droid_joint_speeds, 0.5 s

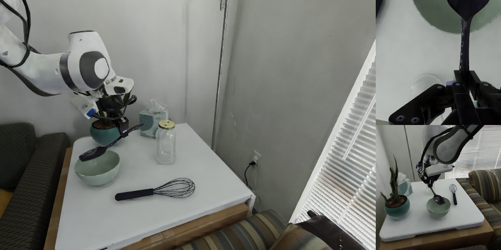R joints 1 44 15 -93 -28 145 45, 722 159 156, 22 -5 -97, 25 97 0, 15. Camera 330 -350 508, 77 46 -45, 53 -84 6

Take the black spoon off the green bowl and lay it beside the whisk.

[-0.01, 0.00, 0.00, 0.00, 0.00, 0.00, 0.00, 0.99]
